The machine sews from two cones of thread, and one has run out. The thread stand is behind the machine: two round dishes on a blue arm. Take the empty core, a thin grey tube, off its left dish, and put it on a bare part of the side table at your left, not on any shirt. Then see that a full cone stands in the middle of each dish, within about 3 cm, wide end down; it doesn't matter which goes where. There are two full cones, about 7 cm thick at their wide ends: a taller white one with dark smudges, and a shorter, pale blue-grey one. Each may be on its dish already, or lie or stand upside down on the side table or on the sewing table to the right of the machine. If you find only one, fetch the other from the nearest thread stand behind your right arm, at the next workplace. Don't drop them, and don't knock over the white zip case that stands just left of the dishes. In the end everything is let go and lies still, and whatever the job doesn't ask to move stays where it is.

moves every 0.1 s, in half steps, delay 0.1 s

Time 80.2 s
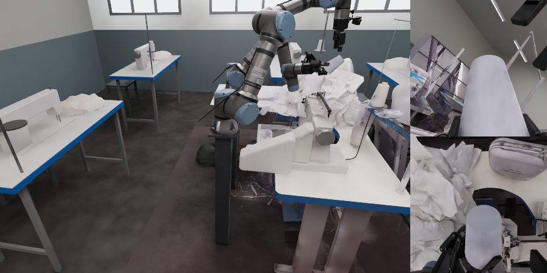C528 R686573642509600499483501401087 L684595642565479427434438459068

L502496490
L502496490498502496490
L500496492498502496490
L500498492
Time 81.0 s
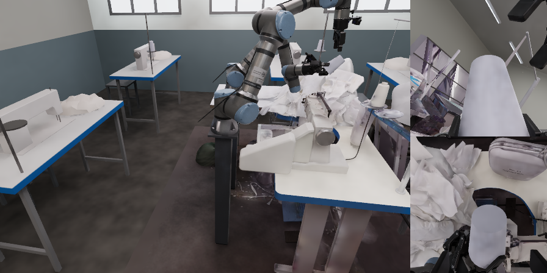C528 R686573642509600499483501401087 L684594640564476427431439461068

hold
R502510500
R506522498498500498500
R508534496
R508534496498500496500
R508538496
R508538498
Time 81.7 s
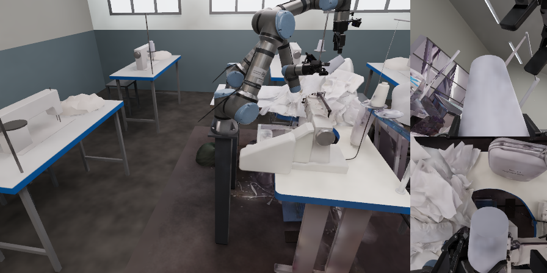C528 R687576642510600498483500402087 L684594640564476427431439461068

R506538498
R506536498
R506534498
R504532498
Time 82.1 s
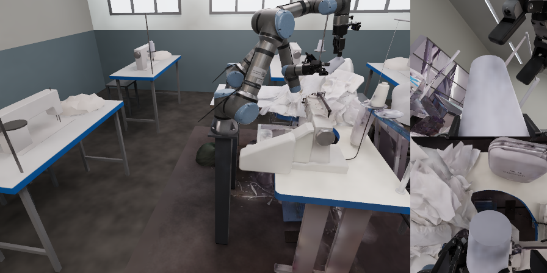C528 R688581642510599498483500401087 L684594640564476427431439461068

R504530498
R504526498
R504524498
R504522498
